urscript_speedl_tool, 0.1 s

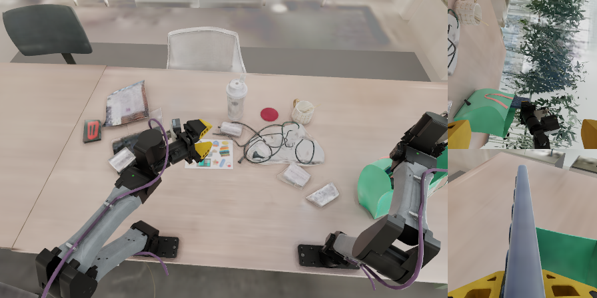R 632 609 413, 82 37 44, 48 0 -88, 16. L -50 585 410, 80 12 60, 3 -99 16, 69. Camera 912, 0 85 53, 100 0 0

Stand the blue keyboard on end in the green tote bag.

speedl(in_tool([-0.027, 0.000, 0.009, 0.00, 0.00, 0.00]), a=5) # right
rq_move(255) # right
speedl(in_tool([0.000, 0.000, 0.000, 0.00, 0.00, 0.00]), a=5) # left
rq_move(64) # left
